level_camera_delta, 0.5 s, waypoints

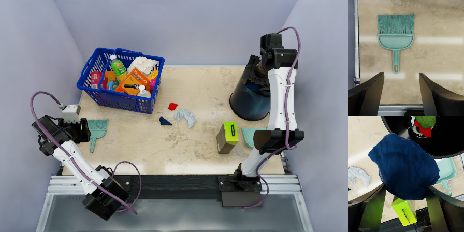R 340 652 519, 19 86 47, 92 2 -40, 62. L -398 786 348, -1 71 71, 100 0 1, 55. Camera 978, 1 88 48, 100 -1 0

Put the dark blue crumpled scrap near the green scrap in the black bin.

R570491547509493499497 L500500500500500500500
